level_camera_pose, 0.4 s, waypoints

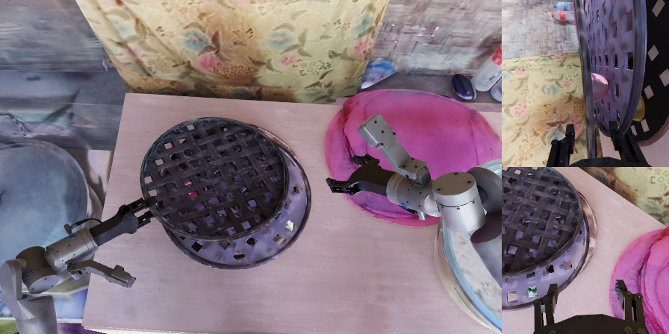R 196 712 332, -46 71 54, 76 0 65, 72. L -226 816 289, 80 19 57, -10 98 -19, 44. Camera 948, 0 90 43, 100 0 0
R549678333454571554576500565072 L443704322580519557490598481044

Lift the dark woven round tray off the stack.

L446704324580519558490598482000
